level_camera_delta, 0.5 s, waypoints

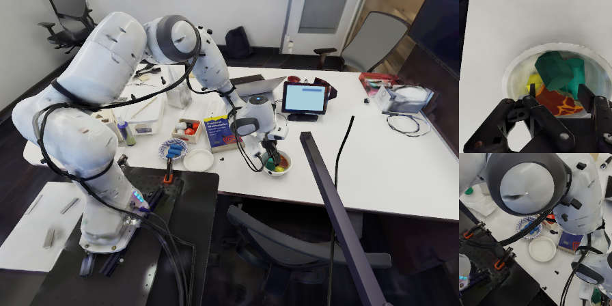R 206 788 651, 29 95 -6, -30 15 94, 60. Camera 850, 0 75 66, 100 0 0

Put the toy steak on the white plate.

R508469504503515517523
